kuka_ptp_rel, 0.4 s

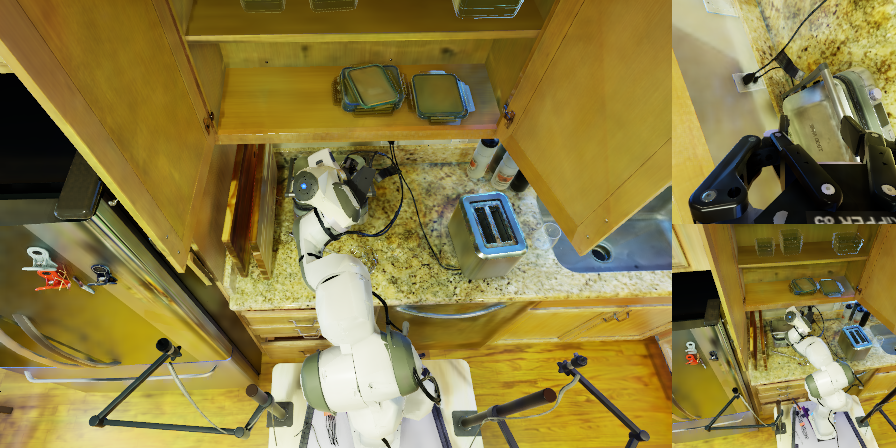R joints -28 -24 37 -132 -25 144 -32, 57 -573 404, -37 -58 -72, 36 63 -69, 50. Camera 126 175 1414, -1 -51 -86, -100 3 0

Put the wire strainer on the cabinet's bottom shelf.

PTP_REL {A1 0.79, A2 12.40, A3 3.30, A4 0.66, A5 0.31, A6 -4.06, A7 3.81}
GRIP(49.5)
